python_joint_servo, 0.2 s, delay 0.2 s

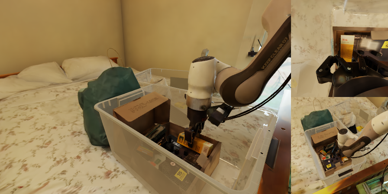R joints 30 14 9 -136 -2 148 36, 383 321 13, -5 -1 -100, -10 100 0, 58. Camera 168 783 441, 68 -60 -42, -66 -75 -1
arm.servo_j([0.521, 0.249, 0.160, -2.369, -0.039, 2.589, 0.628])
arm.gripper.move(0.058)

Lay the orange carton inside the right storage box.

arm.servo_j([0.509, 0.227, 0.181, -2.370, -0.005, 2.581, 0.608])
